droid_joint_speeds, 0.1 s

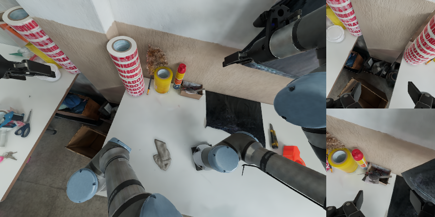R joints -71 -53 -112 -77 81 15, 375 -364 426, 47 -1 -88, 1 -100 2, 88. L joints -45 -54 -110 -87 71 41, 374 364 431, 46 -1 -89, 0 -100 1, 88. Camera 77 7 751, 37 -12 -92, -15 -99 7

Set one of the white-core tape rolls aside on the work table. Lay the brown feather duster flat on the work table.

[0.29, 0.06, -0.16, 0.06, -0.13, 0.26, 0.09, -0.73, -0.19, -0.01, 0.45, 0.35, -0.95, 0.10]
